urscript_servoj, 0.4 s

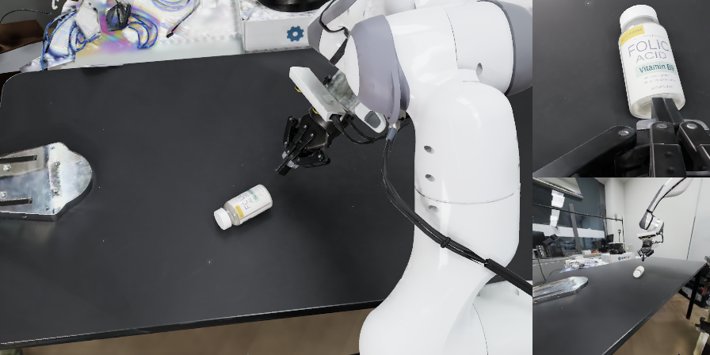R joints -2 30 -5 -115 49 112 36, 519 91 94, -21 69 -69, 97 25 -5, 2. Camera -333 320 1156, 61 -14 -78, -22 -97 0
servoj([-0.0306, 0.5302, -0.0954, -2.0044, 0.8593, 1.9511, 0.6258])
rq_move(250)

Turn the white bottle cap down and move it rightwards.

servoj([0.1326, 0.4042, -0.0905, -2.1399, 0.7520, 2.2082, 0.7347])
rq_move(77)
